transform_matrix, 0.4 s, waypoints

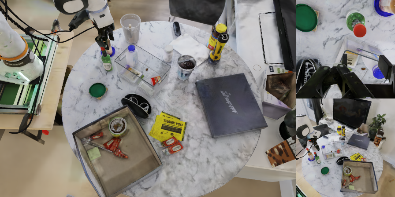R 405 76 218, 7 -2 -100, 29 96 0, 56. Camera 602 -595 974, -1 45 -89, 100 2 0
matrix: -0.953 0.295 0.070 0.405 0.294 0.956 -0.020 0.076 -0.073 0.002 -0.997 0.218; gripper: 0.056

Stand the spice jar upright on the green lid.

matrix: -0.986 0.005 0.165 0.557 -0.022 0.987 -0.156 0.011 -0.164 -0.158 -0.974 0.185
